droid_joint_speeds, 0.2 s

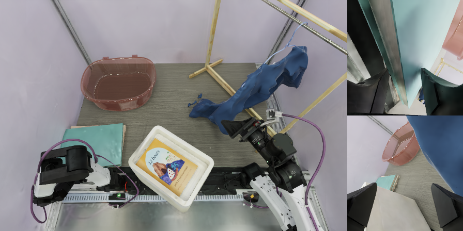R joints 23 14 40 -29 -6 46, 163 -187 303, 87 49 -5, 30 -62 -72, 89. L joints 107 91 38 -59 49 27, 78 455 49, 80 -1 -61, 61 0 80, 46. Camera -171 22 956, 49 1 -87, -1 -100 -2

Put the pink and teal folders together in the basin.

[0.00, 0.00, 0.00, 0.00, 0.00, 0.00, 0.00, -0.13, -0.25, 0.12, -0.24, -0.01, -0.17, 0.96]
